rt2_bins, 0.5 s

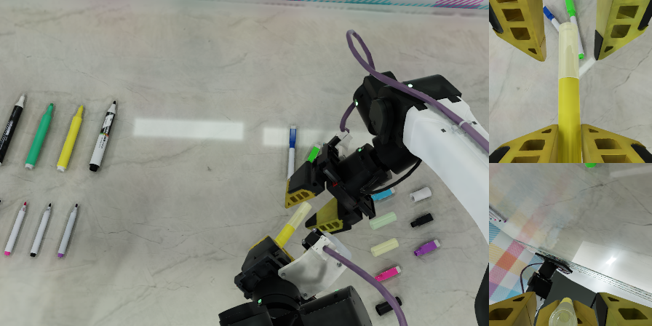R 324 -75 93, -39 69 -61, -50 -71 -49, 41. L 265 -37 102, 72 -2 -69, -50 -70 -50, 14. Camera 149 3 755, 35 1 -94, 4 -100 0

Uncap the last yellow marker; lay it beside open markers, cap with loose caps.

0 137 119 130 128 121 124 255 119 137 126 142 133 128 255
